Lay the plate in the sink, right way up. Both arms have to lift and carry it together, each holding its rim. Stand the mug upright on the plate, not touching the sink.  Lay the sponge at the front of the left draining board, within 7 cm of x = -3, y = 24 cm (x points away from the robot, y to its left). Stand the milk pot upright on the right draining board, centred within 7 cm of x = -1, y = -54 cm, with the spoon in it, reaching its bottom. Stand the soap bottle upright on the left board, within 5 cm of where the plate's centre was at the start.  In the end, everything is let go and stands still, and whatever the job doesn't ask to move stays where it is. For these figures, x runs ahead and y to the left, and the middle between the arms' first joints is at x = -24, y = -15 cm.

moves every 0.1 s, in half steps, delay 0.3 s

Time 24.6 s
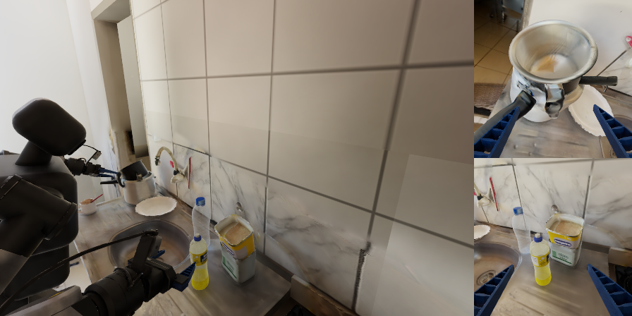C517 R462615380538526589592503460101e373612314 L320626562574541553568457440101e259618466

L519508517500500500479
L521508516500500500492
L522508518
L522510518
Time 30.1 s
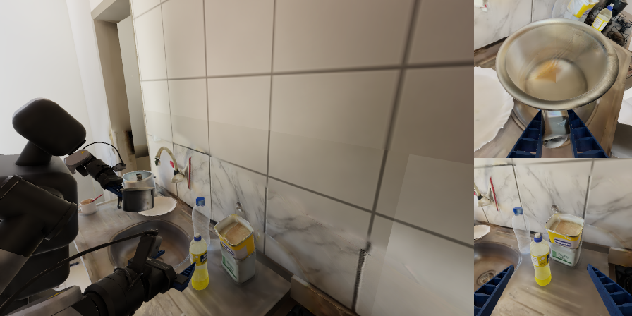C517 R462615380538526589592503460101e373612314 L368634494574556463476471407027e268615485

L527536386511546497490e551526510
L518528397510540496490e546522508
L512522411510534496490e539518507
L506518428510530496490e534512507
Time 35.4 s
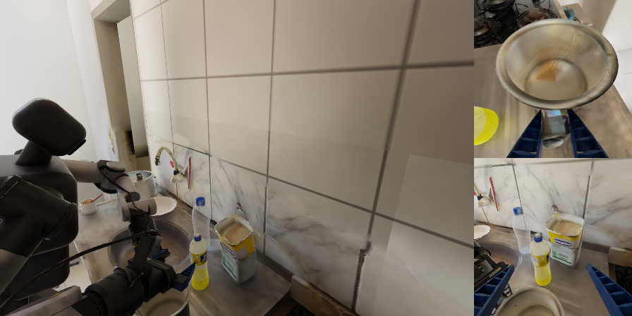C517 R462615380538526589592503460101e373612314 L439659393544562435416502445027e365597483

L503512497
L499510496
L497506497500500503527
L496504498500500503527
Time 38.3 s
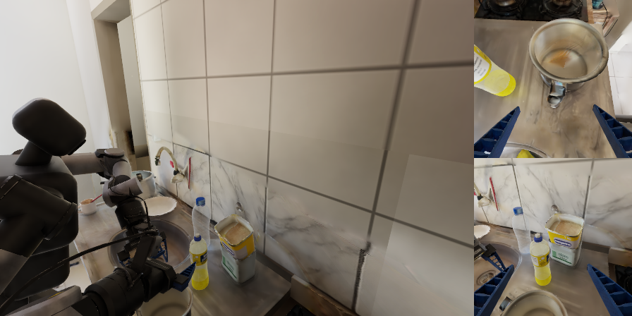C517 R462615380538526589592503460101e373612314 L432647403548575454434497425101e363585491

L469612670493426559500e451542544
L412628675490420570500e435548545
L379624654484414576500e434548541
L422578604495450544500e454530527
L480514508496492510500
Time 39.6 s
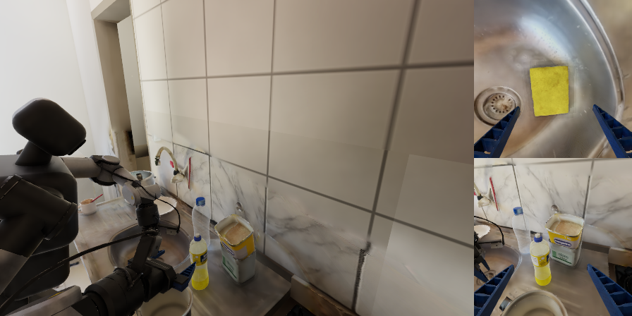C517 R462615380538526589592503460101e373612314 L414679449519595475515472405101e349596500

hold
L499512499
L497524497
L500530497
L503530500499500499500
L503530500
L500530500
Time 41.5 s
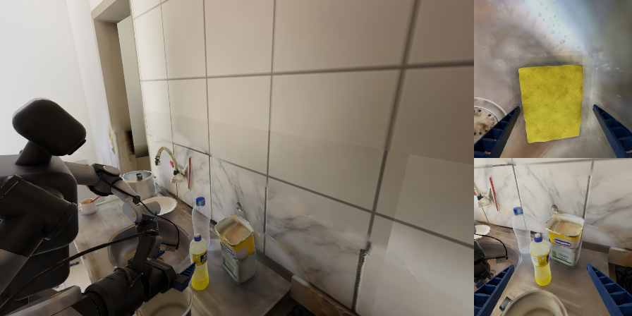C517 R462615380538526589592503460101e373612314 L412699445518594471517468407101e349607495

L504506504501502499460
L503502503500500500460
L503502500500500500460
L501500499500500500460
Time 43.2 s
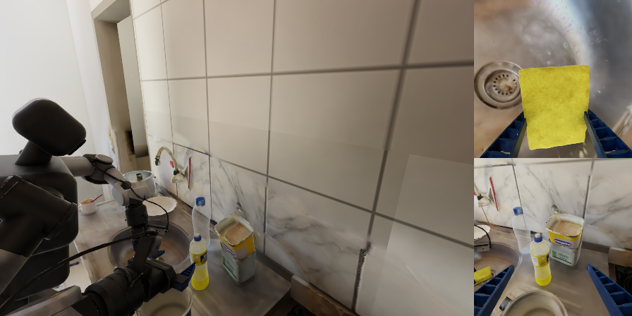C517 R462615380538526589592503460101e373612314 L397680456522593471518467407069e330595510

L428440552499494496490
L429438553497494497490
L429438553499492499490
L431438555500492497490
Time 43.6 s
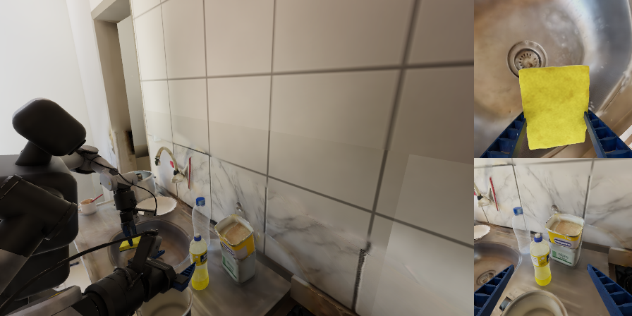C517 R462615380538526589592503460101e373612314 L382667467525592471521465408069e310583516

L447454542
L461466532500496497490
L480482514
L493496507
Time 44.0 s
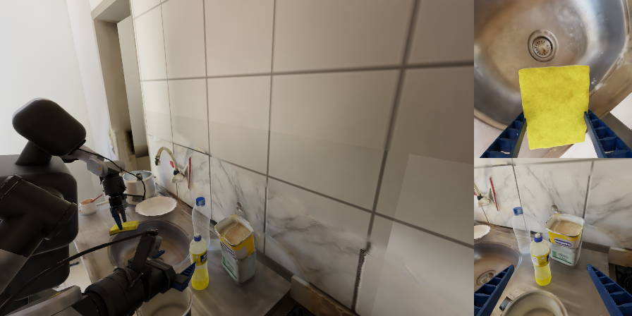C517 R462615380538526589592503460101e373612314 L369656478528592471524465409069e293571515

hold
hold
L487508515500492503490e487496495
L450532555501474507490e457484480
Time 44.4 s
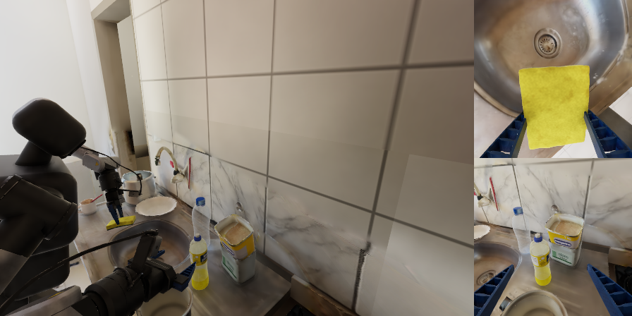C517 R462615380538526589592503460101e373612314 L366654479529591471524464410069e285566513

L397558601504456513490e426462463
L340570627511446520490e418442446
L306560627516448526490e432428440
L312540604518460527490e456430448
L370518566514476520490e478452465
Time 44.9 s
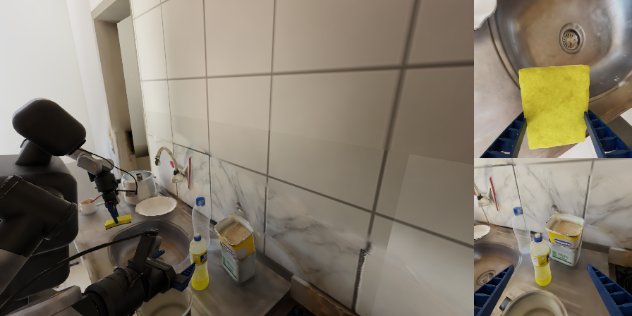C517 R462615380538526589592503460101e373612314 L348663497529594482550469419069e277560507

L441506525507492510490e495478486
L486500508
L497500506
L498500504
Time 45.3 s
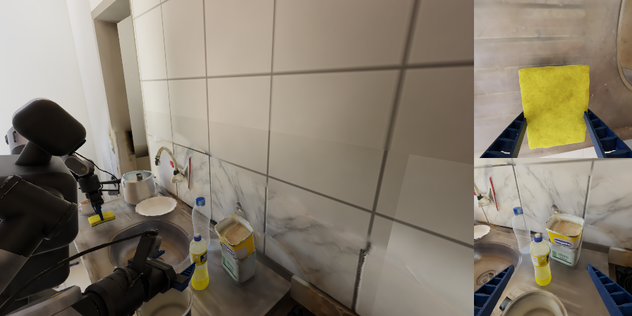C517 R462615380538526589592503460101e373612314 L321668510518598495569484429069e269550499

hold
L498500504
hold
L494510508
L490520512
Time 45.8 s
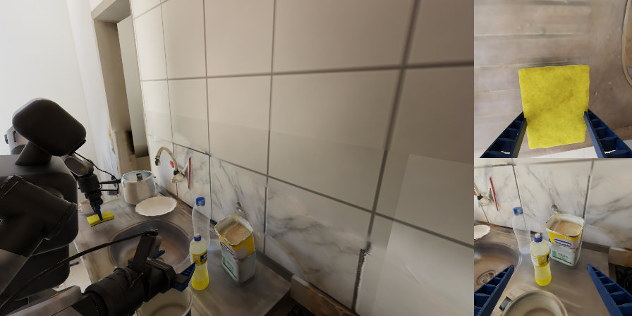C517 R462615380538526589592503460101e373612314 L321668511518598495568484429069e269550499

L488526511
L491520505501500499490
L493514504
L493514501
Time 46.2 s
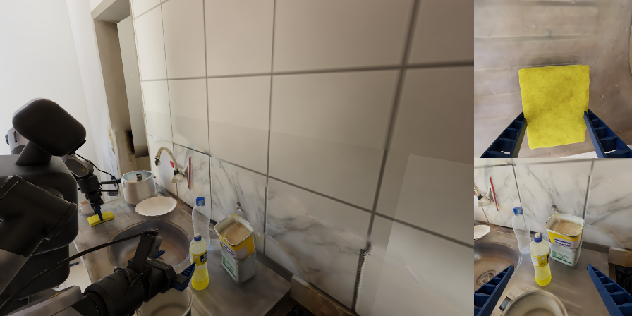C517 R462615380538526589592503460101e373612314 L319671513518598496568485428069e269551500

L496512501
L497508500
L499506501500500500524
L499504499499500501524
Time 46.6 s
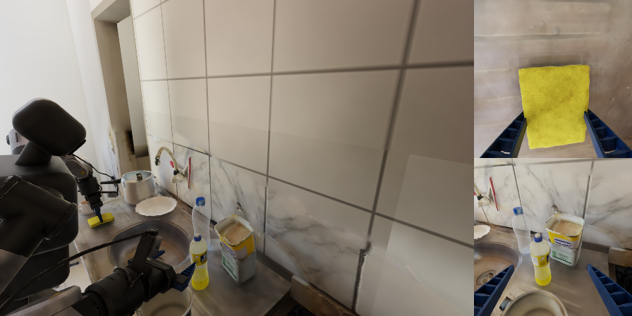C517 R462615380538526589592503460101e373612314 L318673514519598497568485428069e269553501

L500502497499500501519
hold
hold
hold
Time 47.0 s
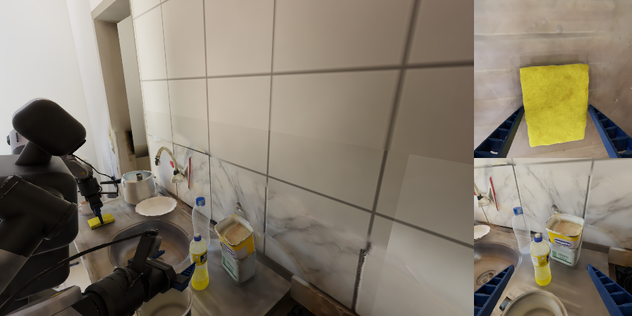C517 R462615380538526589592503460101e373612314 L317674515518598497568485429091e269553501

hold
R498486521502496496460 L500486500
R495470541504494490460 L500474500
R491450572507488485460 L500454500
R488436592509486480470 L501440499500498497500
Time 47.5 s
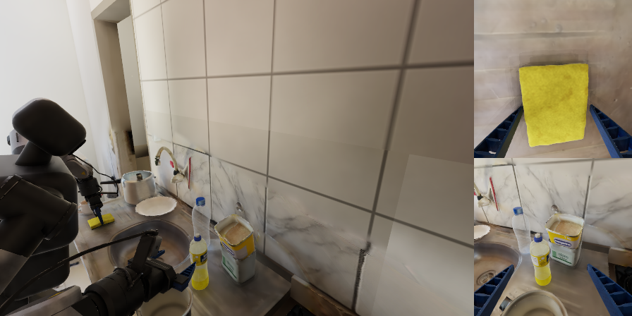C517 R462614381537526589592502461087e374613314 L318673514518598496568485428092e269552500

R486430602509484478483 L501434501502496496500
R486430602511484476494 L501436501502494496500
R485430600511484476500 L503436500502494496460
R485428600509482478500 L504436502503494494460
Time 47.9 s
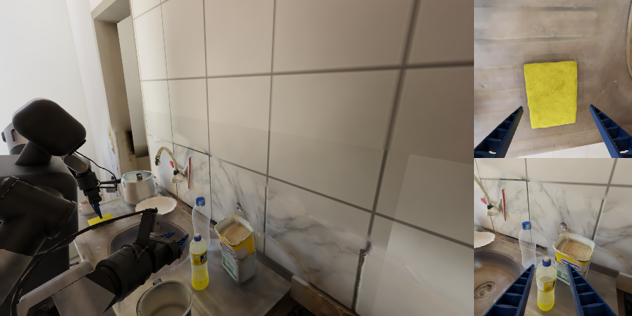C517 R460602398532516593595492468039e380615315 L318662514519598497568484428092e268545495

R485428600509482478500 L506436503504490490461
R483428601511484476500 L506436503506486486480
R482430600511484476500 L507436504510482479492
R479430600509482478500 L511436506513478476500
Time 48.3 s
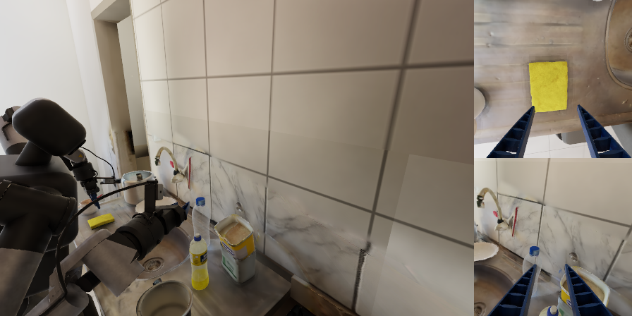C517 R458587418524505597595479478039e395616318 L318649515524597500570483431046e266536486

R482428600509482478500 L510436504513476473500
R485428600509482478500 L511434506512476472500
R487444579509486483500 L508448506509480478500
R489456558506490486500 L507460504509486483500
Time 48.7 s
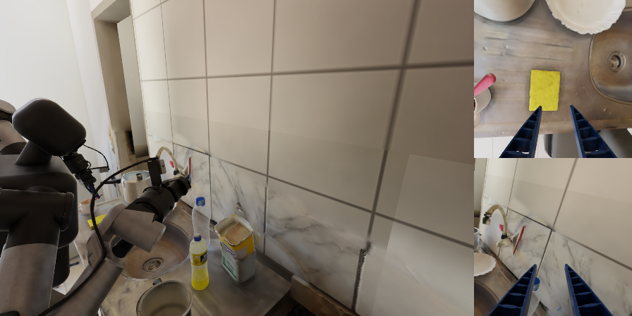C517 R455573438513495599592465486039e415613323 L320636516538592512575477438038e261530471

R495478530503496494500e531480515 L504480502504492490500
R498492510 L503494500
hold
hold
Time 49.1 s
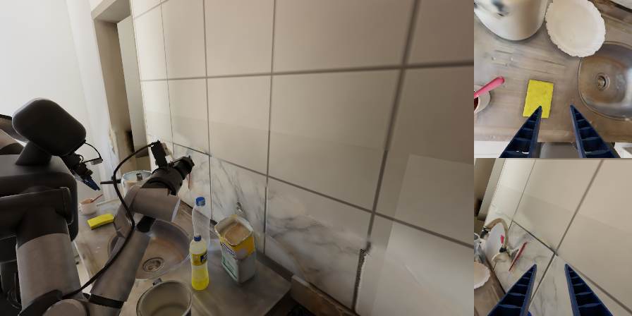C517 R454564450505489599590457491039e428609329 L321628517547586522578472444038e257530460

hold
hold
hold
hold
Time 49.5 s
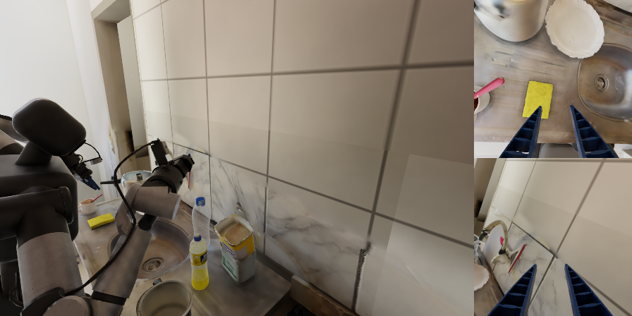C517 R454564450505489599590457491039e429608330 L321628516547585522578471445038e257530459

hold
R499500501501498501500e501502504
R497500508504494507500e503506509
R494500517507490516500e507508516
R488500525509486524500e509512524
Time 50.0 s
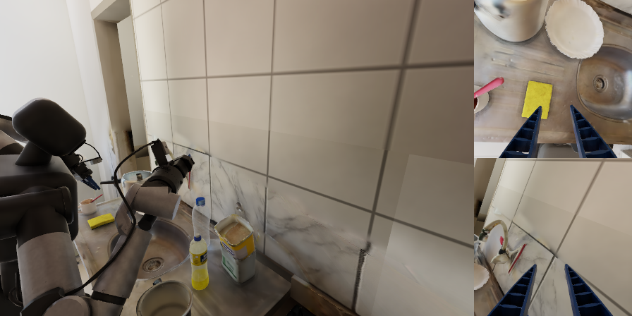C517 R453564451505489599590457491039e429608330 L322628516547585522578471445038e257530459

R485500534512484533500e512516530
R485500542516480540500e513518537
R485504551516478546500e514520544
R484510559513476551500e516520551
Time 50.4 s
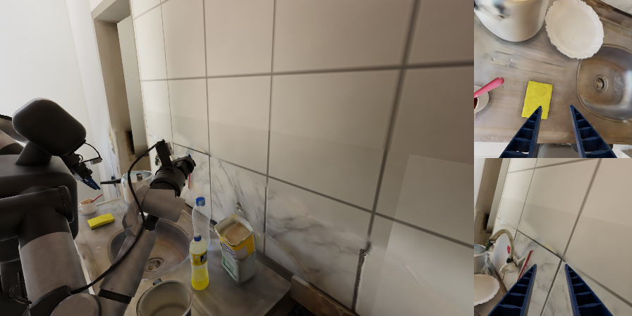C517 R451565455498483599596474497039e431610334 L322628516547585522578471445038e257530459

R481514567511474555500e518518557
R481524576508476558500e517516561
R478536587503476561500e517514567
R471552597497476561500e515512571
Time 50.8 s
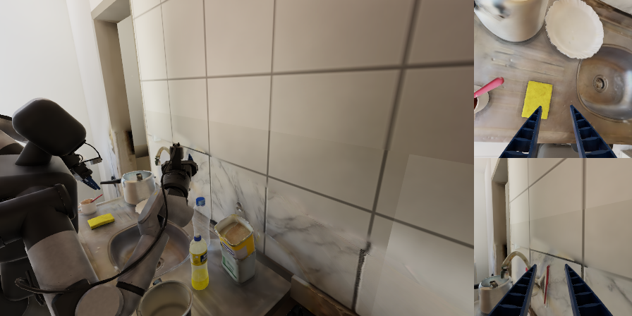C517 R448566467490471595599511513039e434614344 L322628516547585522578471445038e257530459

R463566604491476561500e515508574
R453582608484478559500e514504575
R443598609477480555500e511498575
R432612606470482547500e511494575
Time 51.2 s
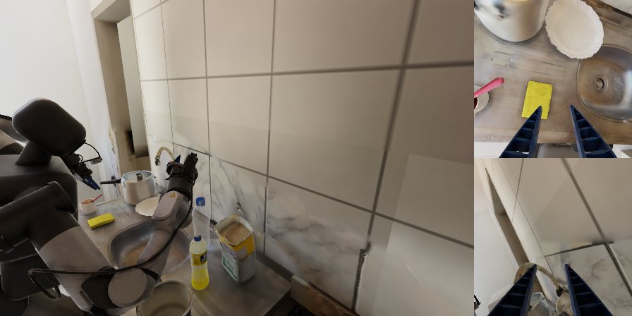C517 R443577486489468594580554527039e437616357 L322628516547585522578471445038e257530459

R427626597465484542500e509490574
R420636584462486536500e505488572
R420644570458488529500e504484568
R424646553457490522500e503480564
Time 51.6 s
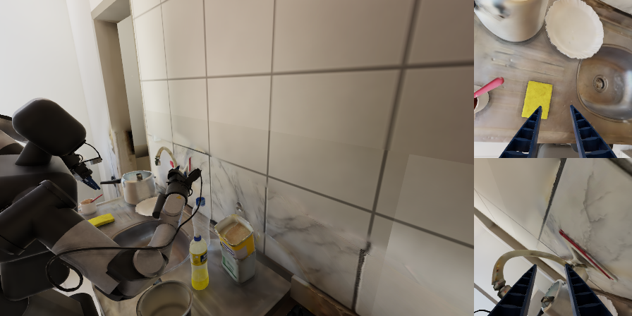C517 R432601507487484598550584521039e439616372 L322628516547585522578471445038e257530459

R433642536457494516500e500480558
R443636521459496509500e497482552
R456624509462496503500e497482547
R469608499466496502500e496484540
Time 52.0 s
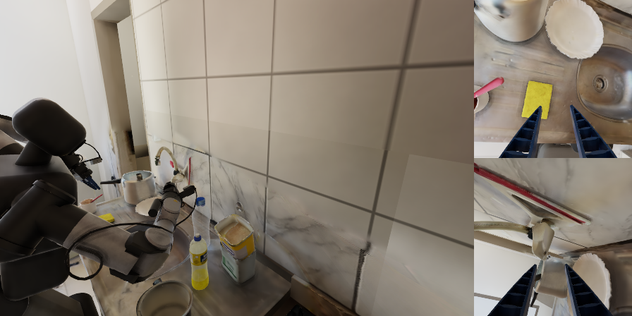C517 R417632518483512598532594494039e439613384 L322628516547585522578471445038e257530459

R480590494472498499500e496486534
R489572494477500497500e496488528
R492550494483500497500e498490521
R494526497490500498500e498494513
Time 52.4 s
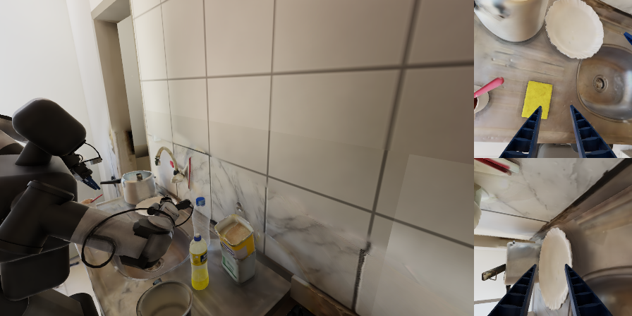C517 R410656518481536591531591471039e439609392 L322628516547585522578471445038e257530459

R499508501e500496506
hold
hold
R499498501
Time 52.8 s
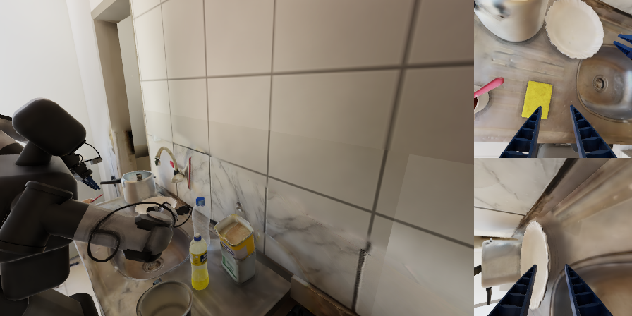C517 R410663517482544588532587463039e438608396 L322628516547585522578471445038e257530459

R499498501
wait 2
L503502503e503498506
L512506510499498499500e508496520
L526516516497496497500e515496541
L539526521497494494500e520498559
L552536523496492490500e525504573
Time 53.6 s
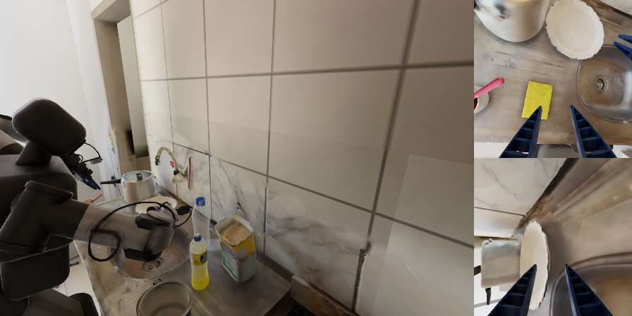C517 R410663518481544588532587463039e438608396 L323628517548585522579470446038e258530462

L560546520493488487500e530514584
L569554514491484481500e532526591
L573560510491482479500e530542593
L572566506484476474500e527558590
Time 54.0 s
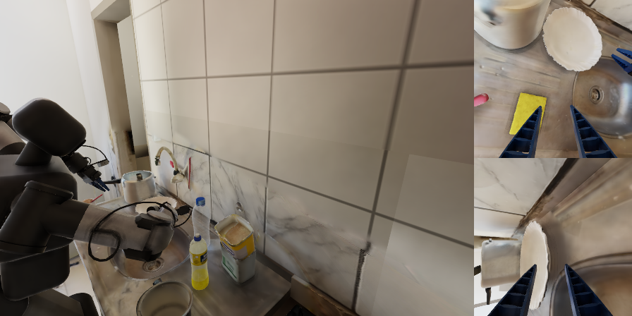C517 R410663518481544588532587463039e438608396 L333635523553582524580462454038e262532475

L566568500481472471500e521574583
L561564500484468471500e518584571
L548562498481462471500e510592557
L534558498478458471500e503596541
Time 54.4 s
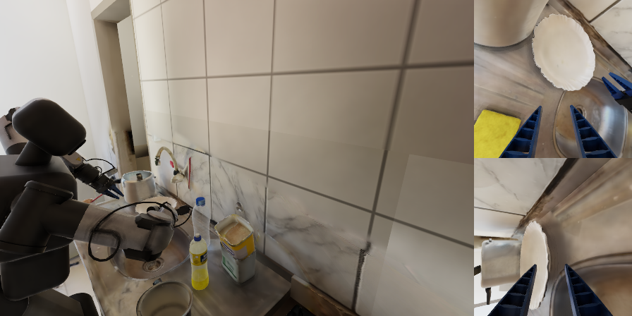C517 R410663518481544588532587463039e438608396 L349647525563572528578443474038e267543492

L521552499479458473500e498592527
L507548502484458477500e491590514
L494544503486460480500e487582501
L487536501486464483500e489566497
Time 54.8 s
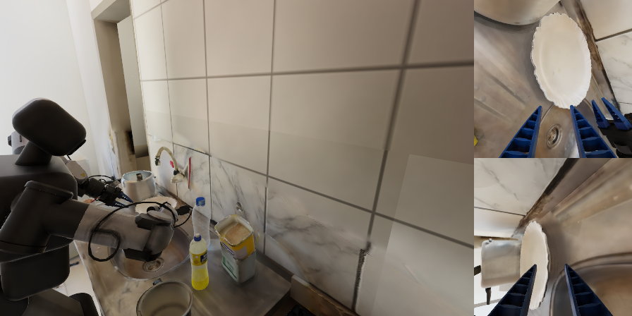C517 R410663518481544588532587463039e438608396 L357658526567563539566425505038e268560502

L489526503492474488500e492546494
L493514501496486493500e493528496
L499506499e497510497
L503500500
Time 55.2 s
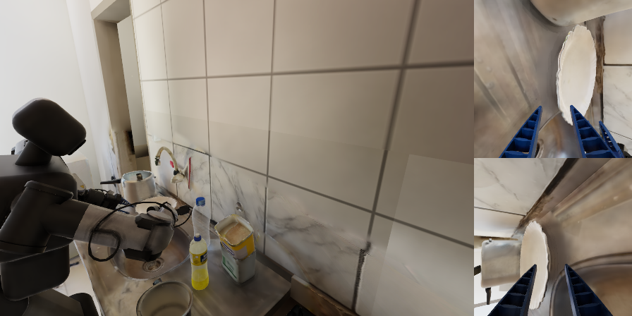C517 R410663518481544588532587463039e438608396 L355665527563559551553420528038e267573503

L506498500
L506496500
L504496499
L503498500
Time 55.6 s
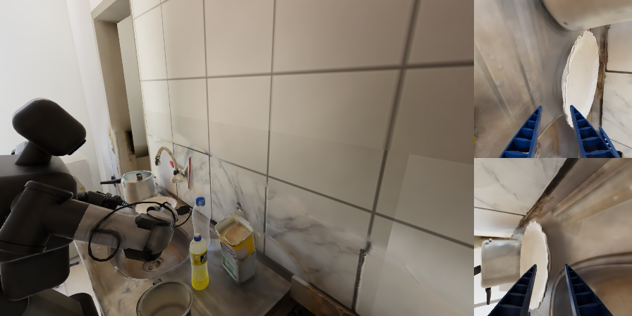C517 R410663518481544588532587463039e438608396 L354666527562559552551419530038e266576502

hold
hold
hold
R491504508500496503500 L510504507506496497500
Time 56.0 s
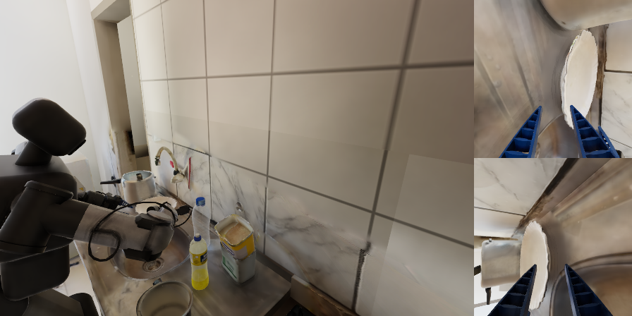C517 R410663518481544588532587463039e438608396 L354666528562558552551419530038e266577502

R484508518501492504500 L518508513510490493500
R485510522500492503500 L522510515512488492500
R487510521500492503500 L521510516510488493500
R485508522500490503500 L518508513509490495500
R485510522500492503500 L517508512509492495500
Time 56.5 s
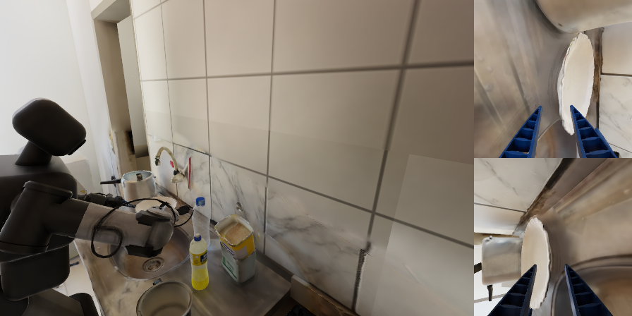C517 R407665520476543587531588465039e437606400 L357667530561552559546415527038e267584502

R485510522501492501500 L514508512509492495500
R484512521500492503500 L514508512509490495500
R487512521500492503500 L508504506504494496500
R485510522500490503500
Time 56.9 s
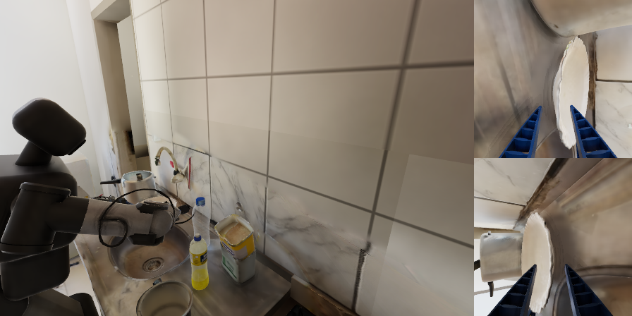C517 R403666525469541586531590468039e433603408 L361669533559546566541412525038e269594501

R487510521500492503500
R491508517500494500500 L503502506503498500500
R493508513500494500500 L505504509506496497500
R494506508 L508504506506496497500
